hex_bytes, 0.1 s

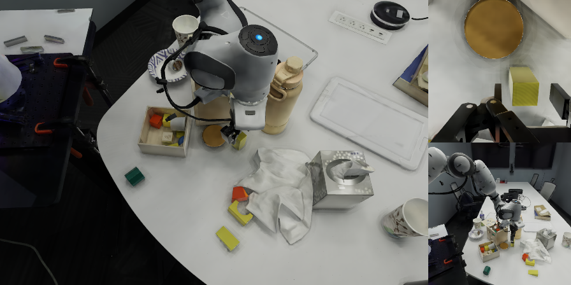R 72 681 374, -1 100 0, 71 1 70, 58. Camera 745, 0 89 45, 100 0 0

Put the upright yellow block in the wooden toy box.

8097F680080080080058F
